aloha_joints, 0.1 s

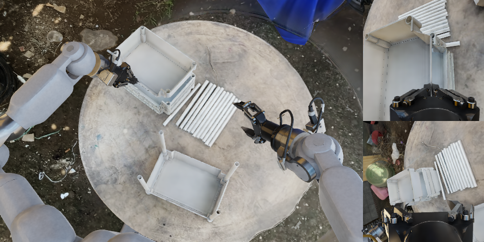R joints -91 -54 52 107 -152 -27 11, 517 -54 386, 34 65 -68, -36 -58 -74, 87. L joints 5 -25 25 -83 0 -7 64, 576 333 181, 36 -37 -86, -86 22 -45, 2. Camera 133 -47 1275, 32 14 -94, 42 -91 0
[0.094, -0.444, 0.430, -1.453, -0.004, -0.129, 1.126, 0.02, -1.594, -0.936, 0.906, 1.863, -2.661, -0.469, 0.196, 0.99]

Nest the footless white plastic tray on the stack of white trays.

[0.103, -0.444, 0.435, -1.456, 0.000, -0.128, 1.115, 0.00, -1.595, -0.936, 0.906, 1.863, -2.662, -0.469, 0.196, 1.00]
